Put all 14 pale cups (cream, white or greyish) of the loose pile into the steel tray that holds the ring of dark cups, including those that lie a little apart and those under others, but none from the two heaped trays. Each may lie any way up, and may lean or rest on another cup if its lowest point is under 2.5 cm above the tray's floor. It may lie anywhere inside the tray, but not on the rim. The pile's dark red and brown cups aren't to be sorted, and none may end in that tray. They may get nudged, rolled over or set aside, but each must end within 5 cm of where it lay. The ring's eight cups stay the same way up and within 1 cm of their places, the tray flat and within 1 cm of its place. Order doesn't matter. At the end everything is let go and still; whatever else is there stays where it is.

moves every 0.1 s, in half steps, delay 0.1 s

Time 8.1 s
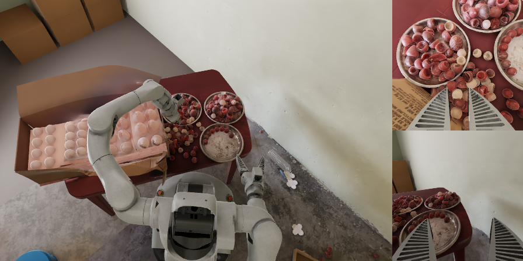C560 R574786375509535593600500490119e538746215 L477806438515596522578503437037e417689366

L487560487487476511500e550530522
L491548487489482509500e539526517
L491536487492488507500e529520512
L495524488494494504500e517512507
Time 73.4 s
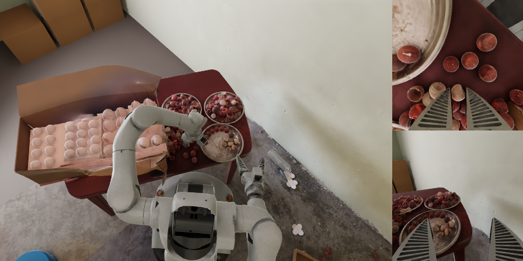C560 R574786375509535593600500490119e538746215 L492832414484598511438499422027e454689371

L502500500500502500495
L500496500500500500495
L500494500500500500507
L500492500
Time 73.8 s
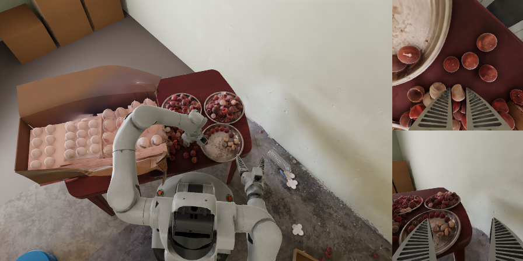C560 R574786375509535593600500490119e538746215 L492832414485598511437499422026e454689371

L500486500
L500482500
L506470500500496496500
L510458497500492494500
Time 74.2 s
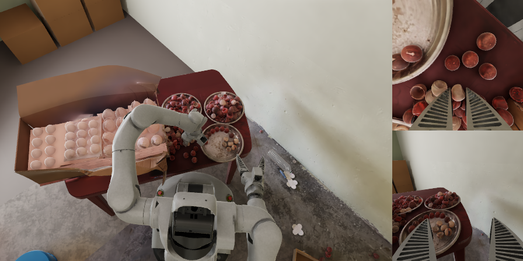C560 R574786375509535593600500490119e538746215 L493829415485598512437500422026e453687371

L530450502499482486500
L552446504500474480500
L561448509502470476500
L561452509502470476500
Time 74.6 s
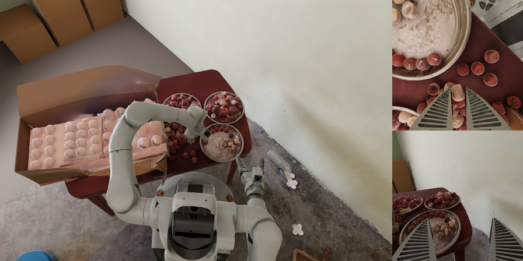C560 R574786375509535593600500490119e538746215 L501820415495599511448507415026e449683370

L559456508500472478500
L560458503500472478500
L534476503499482486500
L504496498498494496500
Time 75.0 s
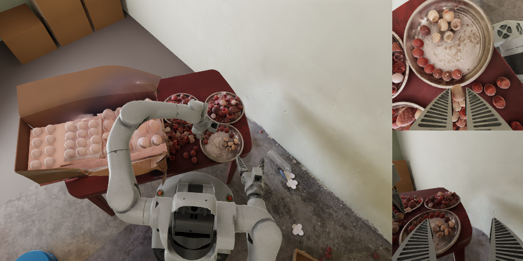C560 R574786375509535593600500490119e538746215 L514811417509599513466515407026e445682370

L500500496
L502500494
L502500494
L502500494
L502498496
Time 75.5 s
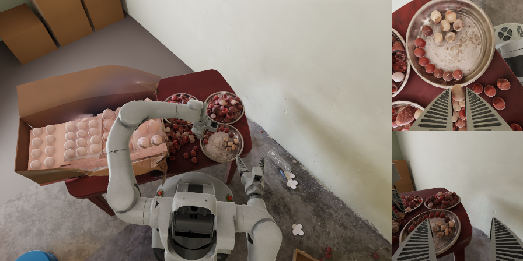C560 R574786375509535593600500490119e538746215 L514810417510599512468515406026e444683370

hold
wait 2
L504504502e508504501
L521516508e528514504
L543534517e556530504
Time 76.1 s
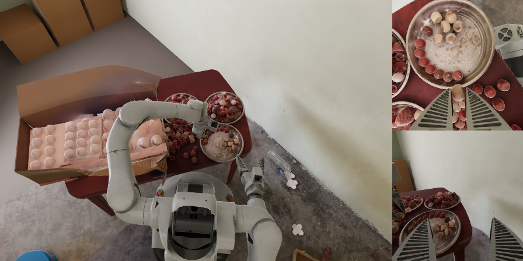C560 R574786375509535593600500490119e538746215 L515811418510599512469515406026e446684370

L563548517500500502500e578546502
L575556512e594556497
L584556500e597558489
L584552492e593556481
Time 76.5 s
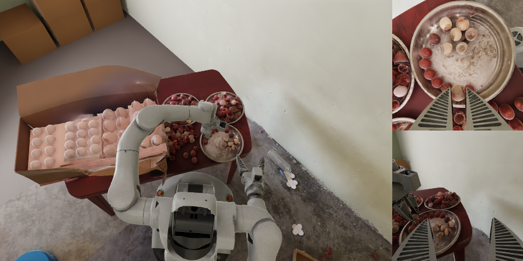C560 R574786375509535593600500490119e538746215 L530820423510599513470516406026e462693369

L577546484e582552476
L565534481e564540475
L541522483e541524483
L519510487e515508493
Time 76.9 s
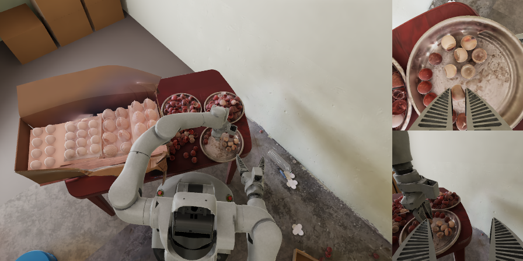C560 R574786375509535593600500490119e538746215 L542827421510599513469515406026e475701366

L504504494
L498502496
hold
hold
hold
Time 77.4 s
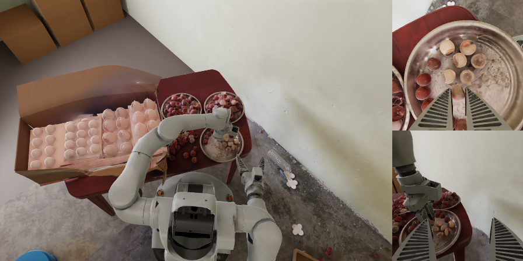C560 R574786375509535593600500490119e538746215 L543828421510599513469515406026e477702365

hold
hold
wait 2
L500508500500502498500
L500514500
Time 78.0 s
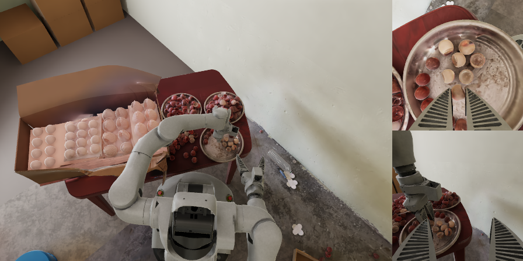C560 R574786375509535593600500490119e538746215 L543828420510599512468515406026e477702365

L500512504
L501506508
L501502508502500500514
L501500508502500500509
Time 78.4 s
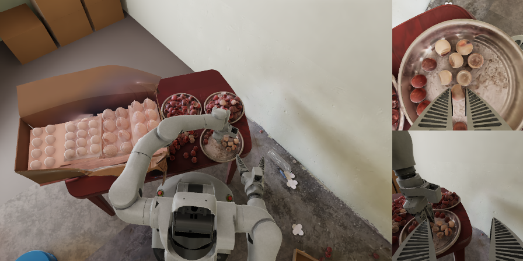C560 R574786375509535593600500490119e538746215 L543830420510599511468514406029e476703366

L498490504
L498478502
L494464504502504502500
L494458502502508504500
